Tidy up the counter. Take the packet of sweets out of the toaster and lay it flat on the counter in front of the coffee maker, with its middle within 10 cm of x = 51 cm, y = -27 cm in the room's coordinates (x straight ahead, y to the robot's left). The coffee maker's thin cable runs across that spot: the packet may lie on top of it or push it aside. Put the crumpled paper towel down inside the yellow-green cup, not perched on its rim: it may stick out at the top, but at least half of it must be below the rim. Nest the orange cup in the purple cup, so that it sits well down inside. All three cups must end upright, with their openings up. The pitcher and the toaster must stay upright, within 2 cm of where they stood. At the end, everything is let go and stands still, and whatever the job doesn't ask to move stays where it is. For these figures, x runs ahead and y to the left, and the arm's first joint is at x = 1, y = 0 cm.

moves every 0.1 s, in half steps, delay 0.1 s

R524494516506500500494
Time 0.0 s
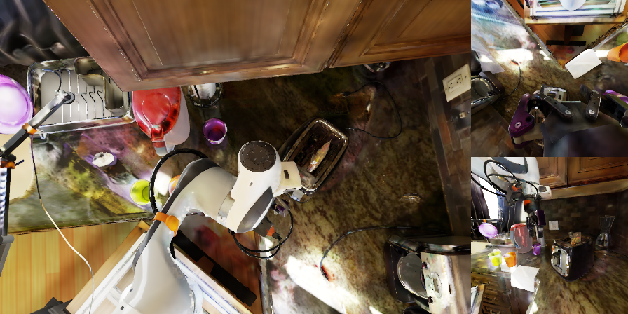C579 R518746266510597480420520556088e443655183

R546486532513500500494
R569480548519498500489
R584476559520498502494
R589474563522498503490
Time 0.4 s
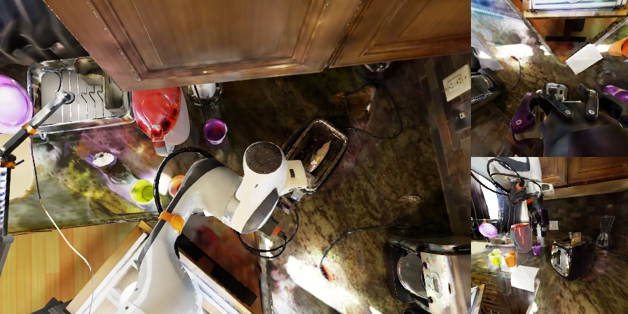C579 R524744270512598486420517557075e445654184

R590476567522498503495
R590476567522496503490
R590476567522496503494
R590474567522496503489
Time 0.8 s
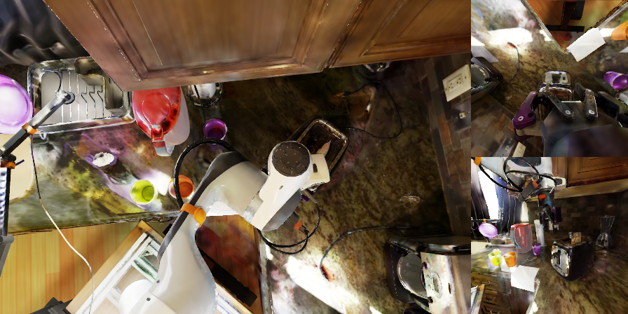C579 R534741277511599496419511558066e450654189

R590472565523498501494
R590476567521498501487
R589480569519498500492
R565486553515496501494
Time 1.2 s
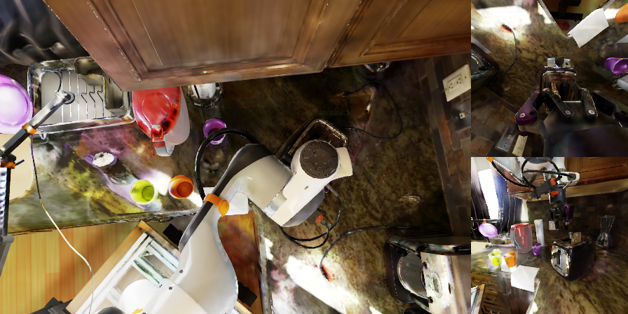C579 R546738285511599506419505558052e456654194

R561494552512496502500
R555496550510498501500
R553496549508498501500
R550500546506498500500
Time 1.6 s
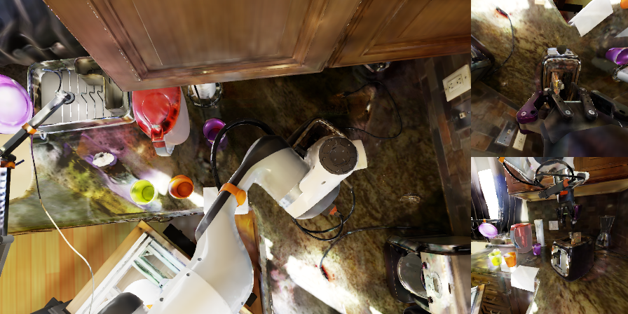C579 R553737291510599511418502558049e462655199

R543504541506498500500
R537506535
R532504530
R529502526
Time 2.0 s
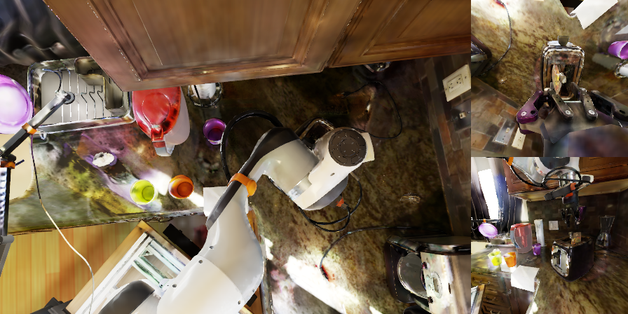C579 R557739296510599512418501558049e466656203

R527500526
R525500525
R524500525
R521498519
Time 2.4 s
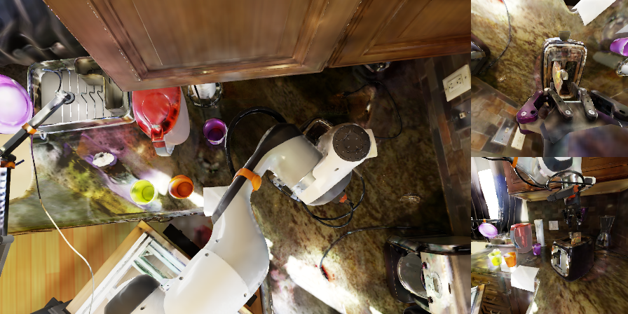C579 R559740298510599512418501558049e468657206

R516496516
R515496513
R511494512
R511494510
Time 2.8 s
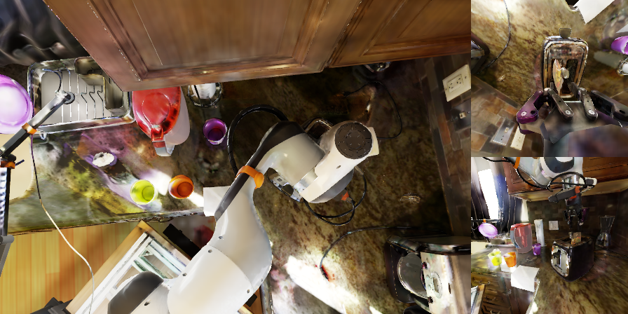C579 R560740299510599512418501558049e469657207

R510494509
R510496508
R509498505
R506500502
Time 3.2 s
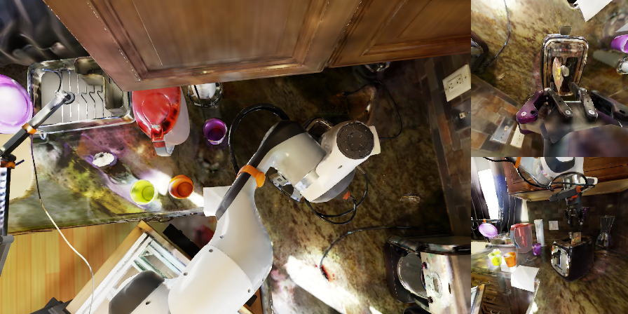C579 R561739301510599514418500557049e469657207

hold
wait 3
R499516497500506500500
R499534496500512500500
R501554498500512500500
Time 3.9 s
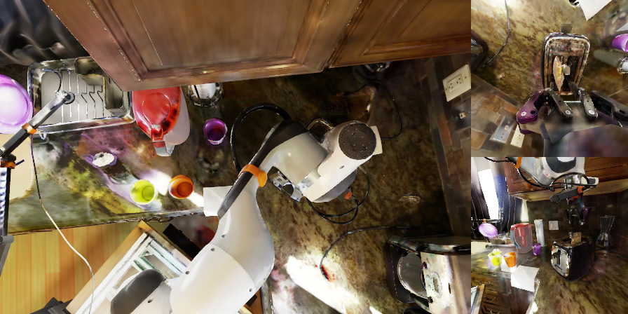C579 R562740301510599514418500557049e470658208

R502570501500510500500
R500566500498508499491
R498556499498506499491
R496536499500506500460
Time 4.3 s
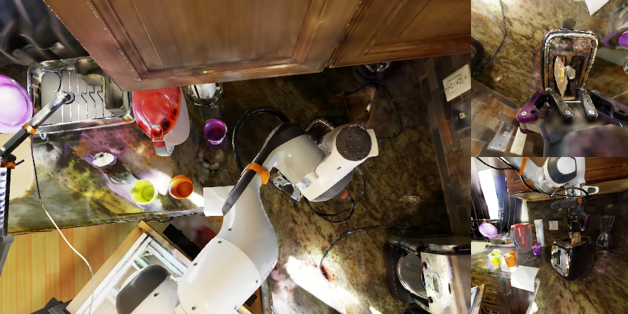C579 R563748302510599514419500559043e472659210

R495522496500506500460
R493512496500506500463
R491510495500506500472
R491506495500506500482
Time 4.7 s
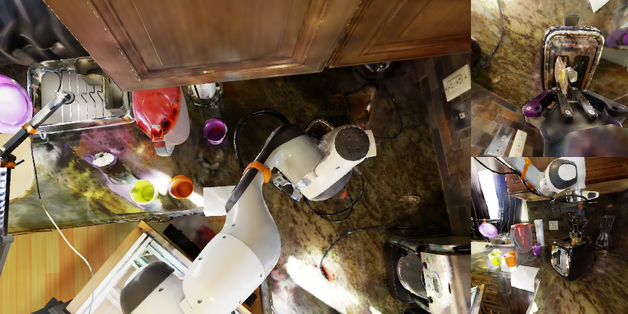C579 R564752302510599514420500559013e473659211

R491504495500506500487
R491476495500506500487
R491448495500506500487
R491402495
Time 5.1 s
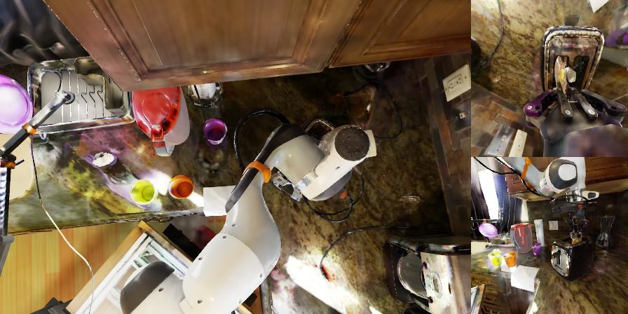C579 R564751302510598514420500560013e473659211

R488364492
R485336487
R483326486497506501490
R484374484497506501490
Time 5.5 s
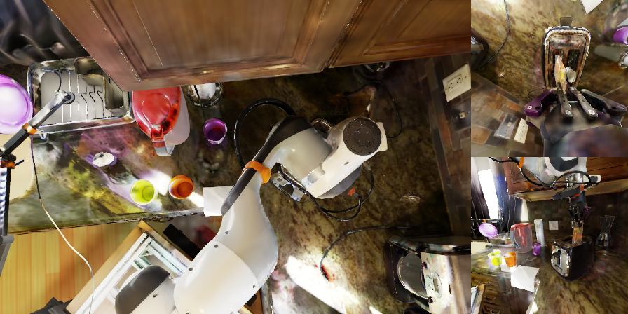C579 R564734303511598515420500560013e471658209

R488428486495506503490
R490476486495506503490
R492500487492506504490
R491504489492506504490
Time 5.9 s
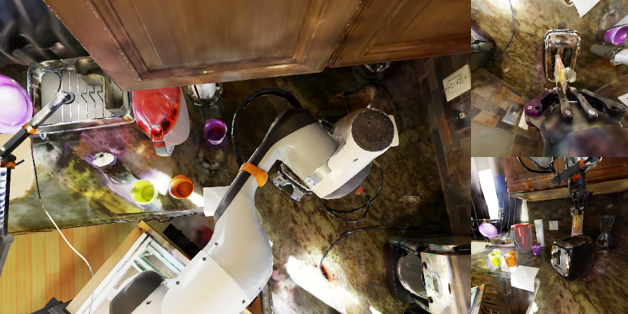C579 R564721303512598516420500559013e470658207

R491502489495506503490
R494496492496504501490
R498494493
R499494496
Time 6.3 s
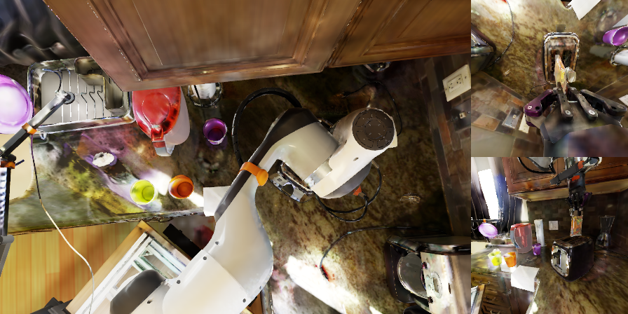C579 R563722302510598514421499561013e470658207

R499496497
hold
hold
hold
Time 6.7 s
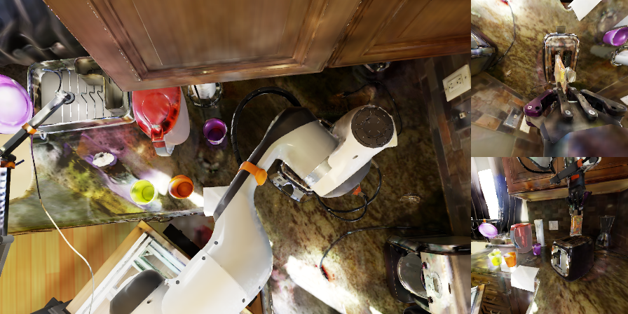C579 R563722302511599513421500561013e470658207

hold
R509492471495496490490
R520482445492492480490
R526476426488490473490
R524476415488486471490
R517490415489484469490
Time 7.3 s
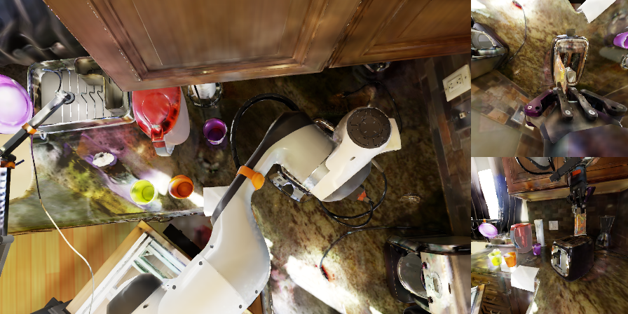C579 R567719295519598507421511560013e468657205

R514504418490482467490
R507528422490480467490
R501546427489480469490
R493564430491480470490
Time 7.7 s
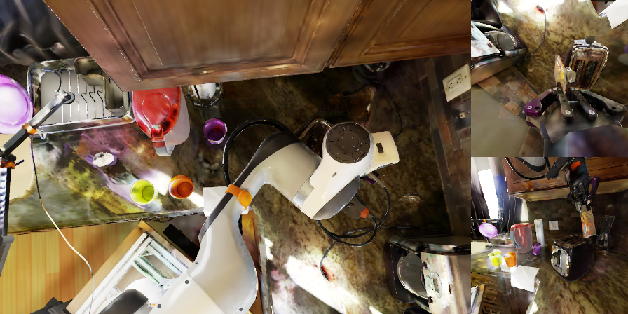C579 R571718283534594501421528554013e462655199

R488574433491480470490
R483580436491482470490
R481580437493484470490
R478580438493484470490
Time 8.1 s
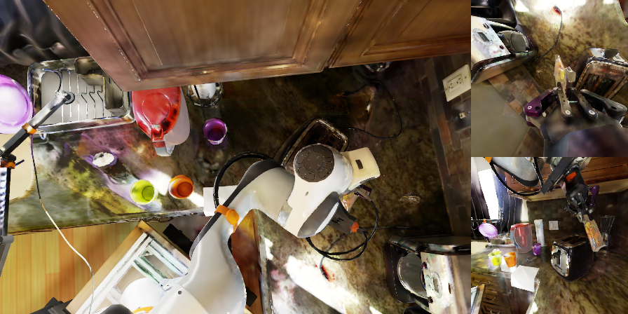C579 R572728274547588496422544545013e456654193

R478578438493484470490
R478576438493484470490
R478576440494484473490
R478576440494484473490
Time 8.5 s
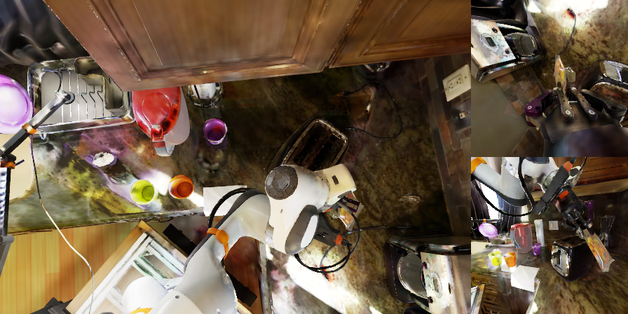C579 R573741263562578493429561536012e451654190

R477576442494484475490
R476578446494484475490
R474578451494484475490
R473582462495484477490
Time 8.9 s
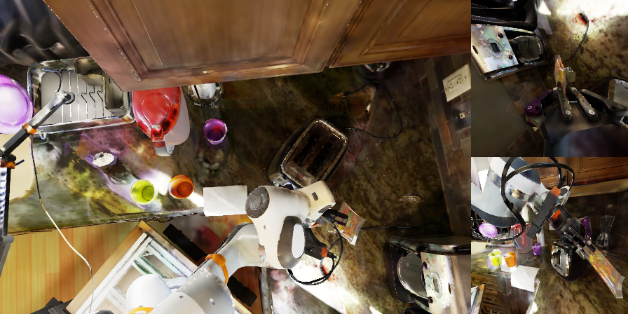C579 R573750255573568491436572528012e449654191

R472586470494484479490
R472594482494484481490
R474602489494486481490
R477606493492488480490
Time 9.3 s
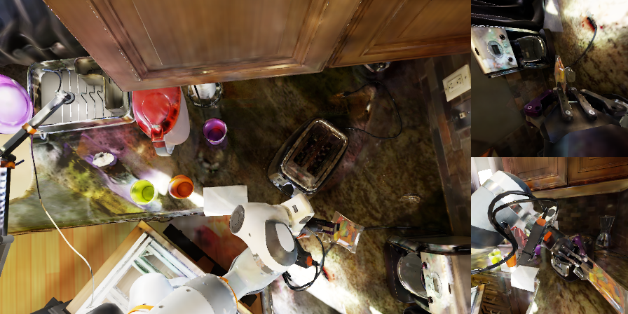C579 R571761249583556494446582519012e450654194

R478608495492490480490
R480606498492492485490
R479598499494492487490
R479586499494494492490
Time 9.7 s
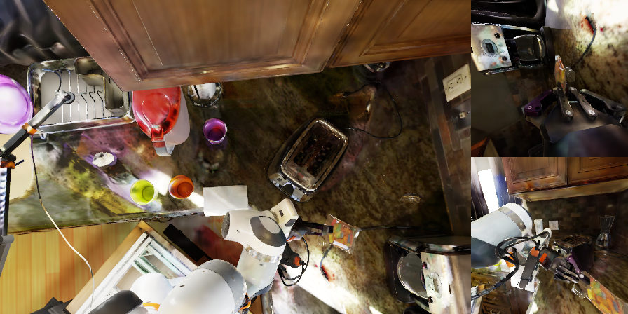C579 R570774247589545495456589513012e459655199

R482562498497496497490
R482552498
R484544497
R484540497497498501490
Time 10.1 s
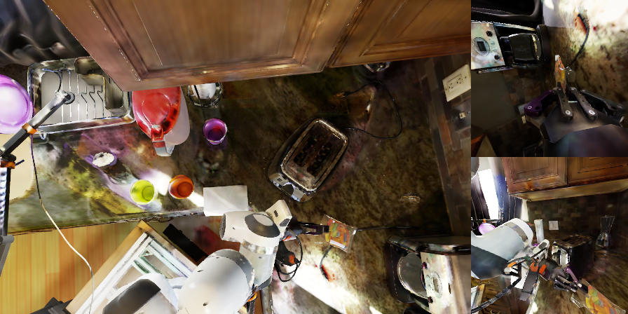C579 R570782248591542496459591511012e467656203

R484540497
R484540499
R484540499
R484538499
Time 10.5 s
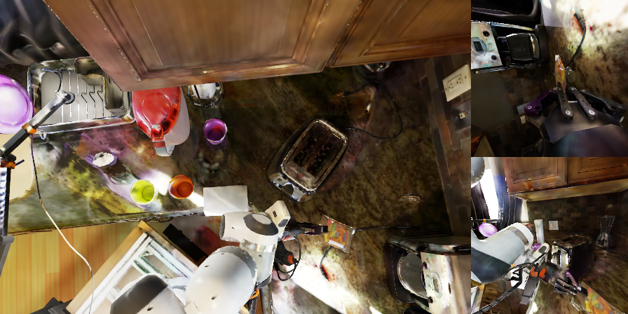C579 R570785247591541496460591510012e470657205

R486536498497498501490
R488532498497498501532
R488526498499498504532
R485522499499498504531
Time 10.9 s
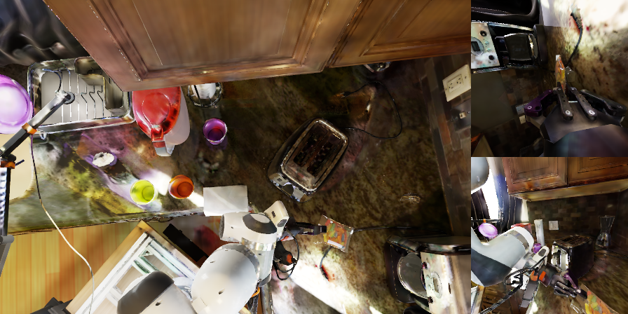C579 R570787247592540497461591510018e472658206

R486520498499498504522
R484520497499498504513
R485520495
R485520495
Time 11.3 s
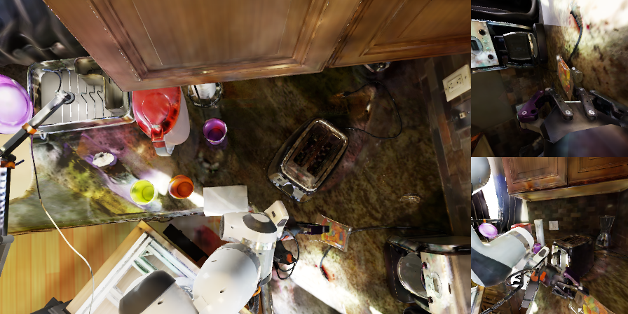C579 R570788248592540497460591510045e473658206

R487514494
R492508493
R496502492
R500498494
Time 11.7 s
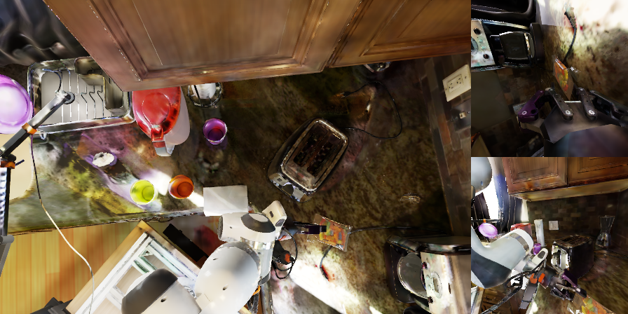C579 R568791248591542498459591509045e474659207

R499496496
R501494498
R501494498
R500494500
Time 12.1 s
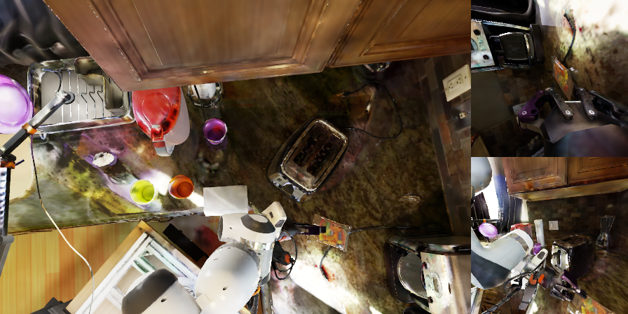C579 R568791247591542497459591509045e474659207

R500494500
R500494500
R500494500
R500496500
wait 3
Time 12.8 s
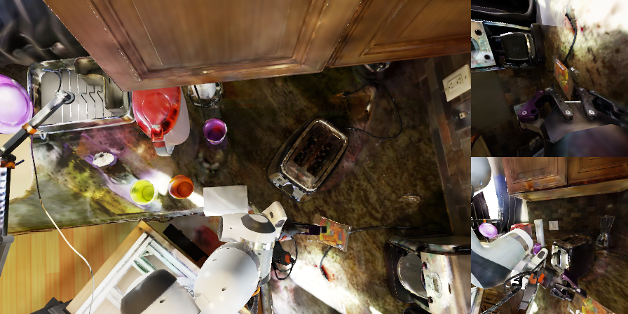C579 R568790247591541497459591509045e472658207

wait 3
R472492501
R444484503
R422476508499500504500
R409466514501500504500
R407458522499498508500
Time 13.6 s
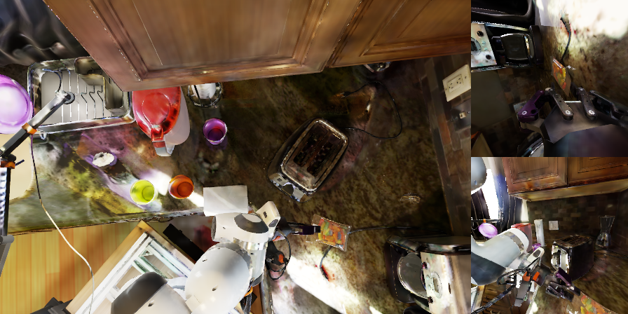C579 R561789248591542498458590510045e468657206

R408456529498494512500
R412456537497492516500
R415456540498492518500
R416456544498490520500
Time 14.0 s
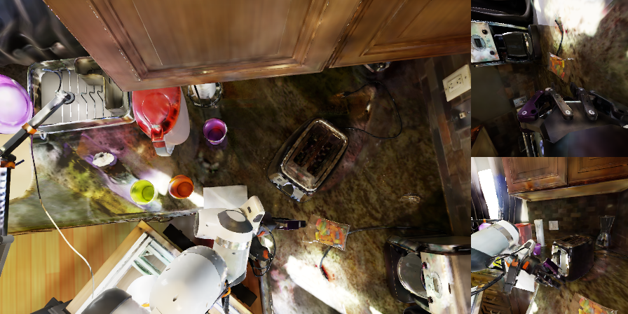C579 R549784253589546500454588510045e456655200

R417458547498490520500
R419458549498488520491
R416460550499488521491
R416462550499486523493
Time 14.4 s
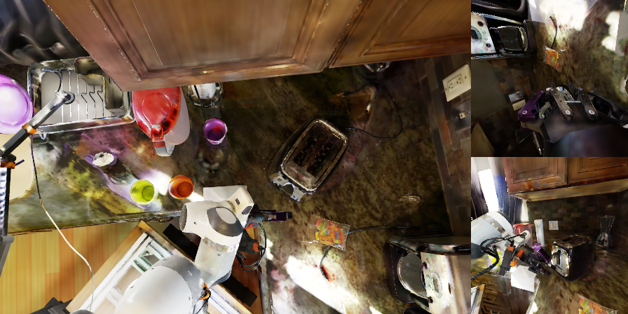C579 R537779259584555503445583508039e444654192

R416464552500486525500
R416468552500484527500
R415472554500482532500
R413476554501480534500
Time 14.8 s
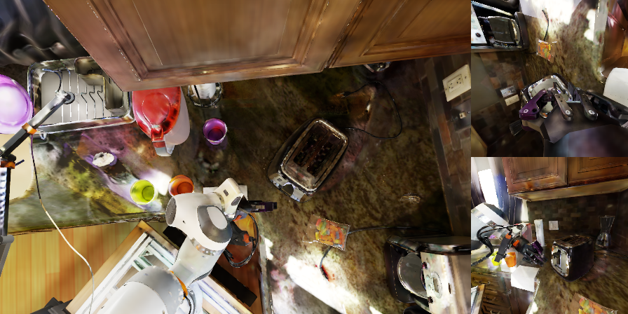C579 R525774266576564507435576505035e437656184

R415478554502480539500
R415480554502478539500
R414482556502478539500
R413484554502476539500
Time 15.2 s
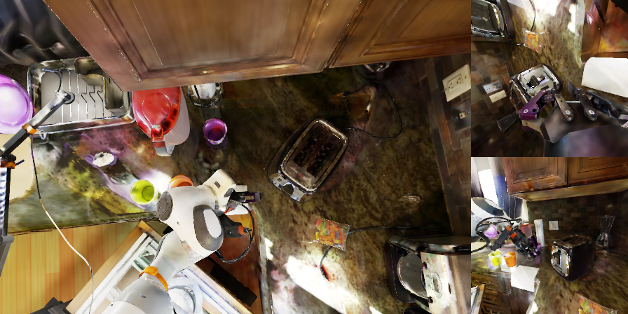C579 R512771273563577512423563500035e436657175

R413486554501476540500
R416488546503476543500
R415492540501478542500
R417496530500476544500
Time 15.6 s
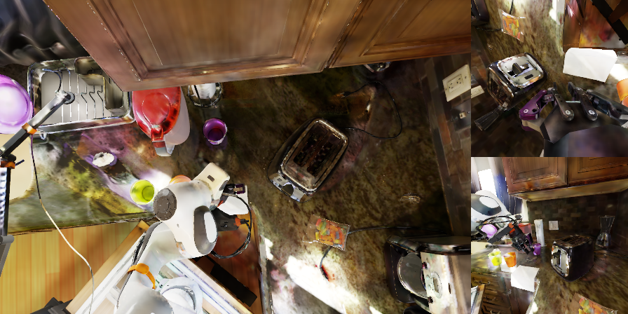C579 R498771280544588519411546493035e442658168

R413502520500476544500
R412506511502476547500
R410510504501476549500
R437506500501482534500
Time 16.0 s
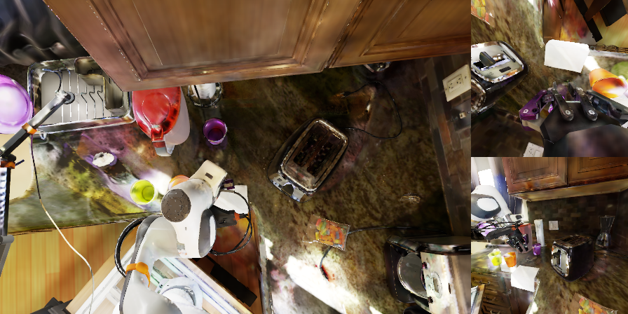C579 R483772282516596524404521482035e452659162

R441506500500482532500
R448504500501482530500e556512483
R448504500501484530500e557512487
R464500501501488521500
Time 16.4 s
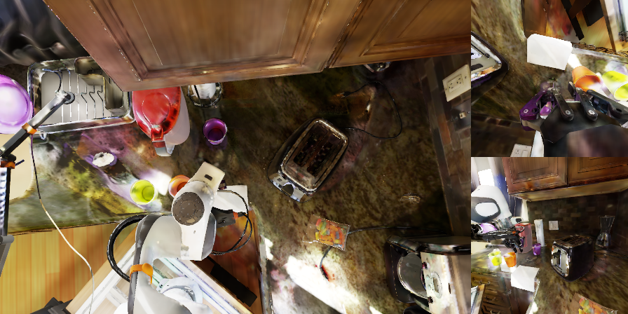C579 R474774282501597525403508476035e459660160

R470498503502490520500
R474496502503490518500
R476496503503490518500
R480496504501492515500
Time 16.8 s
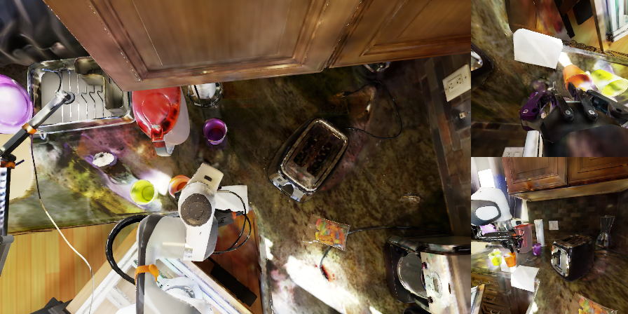C579 R468776281491596525404498471035e465661159

R484496505502492513500
R486496504502492513500
R488496504502494513500
R490494505503494511500
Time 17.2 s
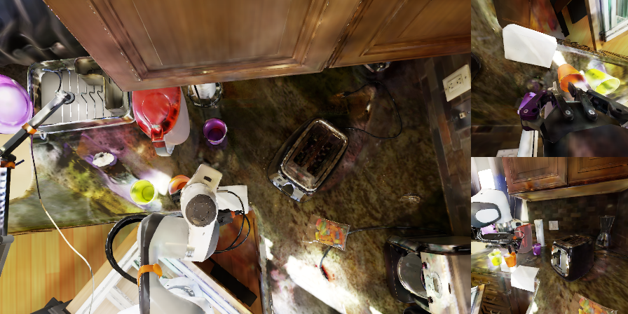C579 R465776281484596525406492468035e469662159

R496492507501496509500
R500492506503496505500
R506490508
R508490507
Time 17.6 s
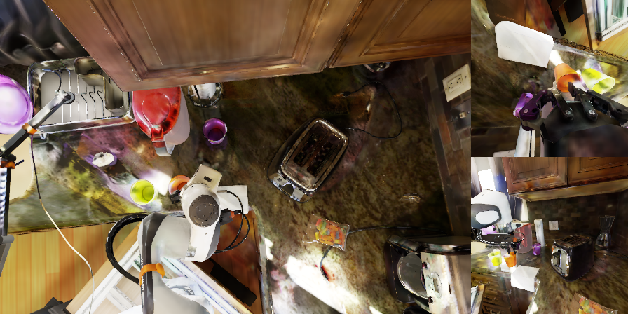C579 R463777280480595524406489467035e470662159

R508490507
R508492507
R510492508
R510494508
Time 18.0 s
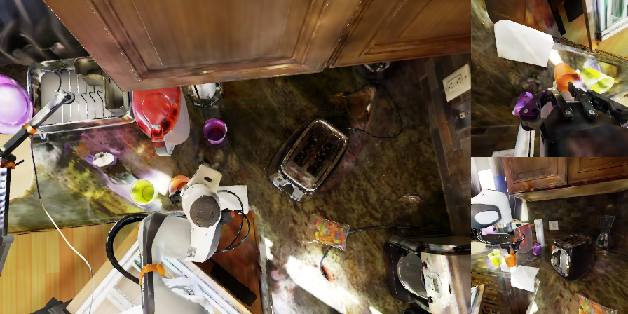C579 R462776280479594525407488466035e471662158

R509494505
R507496504
R506500502
R504502501
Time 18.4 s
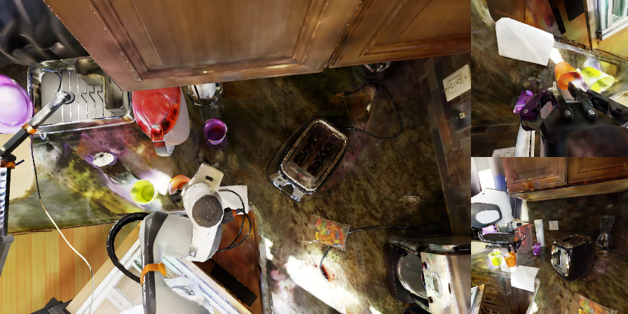C579 R463775281478594526407488466035e471662158

R504504499
R503504499
R503504499
hold
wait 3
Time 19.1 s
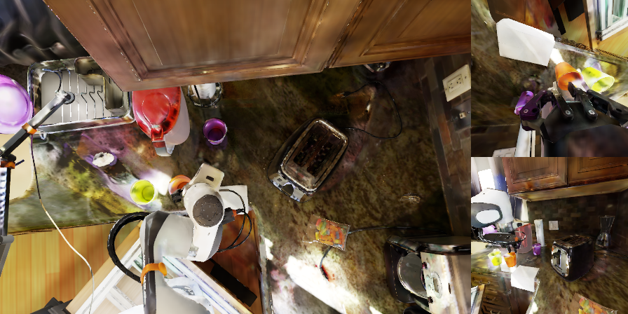C579 R464776281478594525407488466035e470662159

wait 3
R501520511
R501542517
R494562523
R489576526
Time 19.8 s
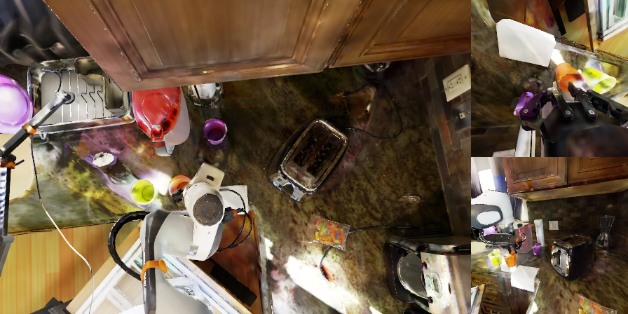C579 R464778282479594525407488466035e470661162

R487568521500500500493
R488556517500500500493
R494536513502500501485
R496520513504502501491
